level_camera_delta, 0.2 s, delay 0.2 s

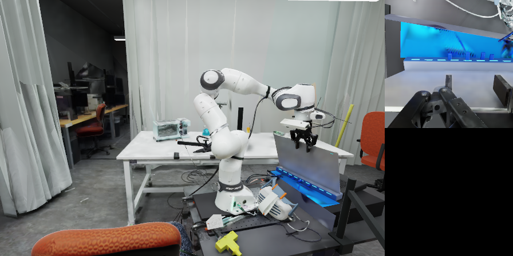R 596 335 955, 13 99 6, -42 1 91, 57. Camera 665, 0 22 97, 100 0 0

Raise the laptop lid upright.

R569485520501501497499
